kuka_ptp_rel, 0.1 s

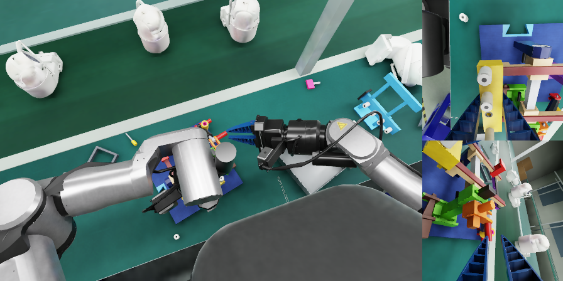R joints -6 -48 19 -95 66 -40 -62, 392 -125 134, 45 80 -38, 52 11 85, 19. L joints -75 31 -74 -110 70 87 -106, 273 2 132, 0 0 -100, 98 21 0, 30. Camera 144 23 878, 31 -11 -94, -33 -95 0

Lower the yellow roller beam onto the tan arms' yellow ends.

R: GRIP(19.0)
L: PTP_REL {A1 0.08, A2 -0.11, A3 -0.14, A4 0.17, A5 -0.15, A6 -0.16, A7 0.03}
L: GRIP(0.6)
